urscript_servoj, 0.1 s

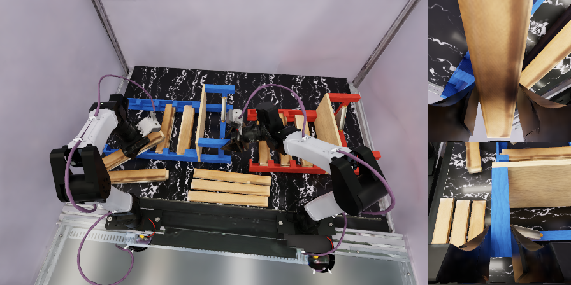R joints 32 83 46 3 -52 -27, 246 -16 144, 4 93 -36, 100 -5 -1, 23. L joints 6 84 60 -63 8 61, 237 338 91, 9 -14 -99, -82 -57 0, 46. Camera -193 -1 899, 51 3 -86, 3 -100 -1
servoj([0.5535, 1.4555, 0.8007, 0.0537, -0.9020, -0.4694]) # right
rq_move(186) # right
servoj([0.1039, 1.4578, 1.0513, -1.0940, 0.1444, 1.0619]) # left
rq_move(119) # left

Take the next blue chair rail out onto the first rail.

rq_move(255) # right
servoj([0.1218, 1.3153, 0.9100, -1.1480, 0.1738, 1.3439]) # left
rq_move(247) # left
